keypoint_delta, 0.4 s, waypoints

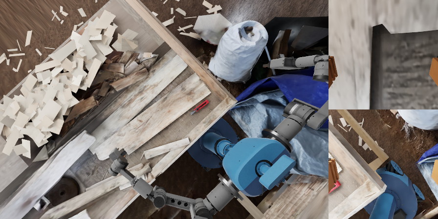R 626 979 295, -22 96 18, 97 22 1, 68. L -323 1258 -275, -11 98 15, 60 19 -78, 68. Camera 1306, 0 100 4, 100 0 0

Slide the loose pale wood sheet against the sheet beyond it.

R360575514542515531530499458
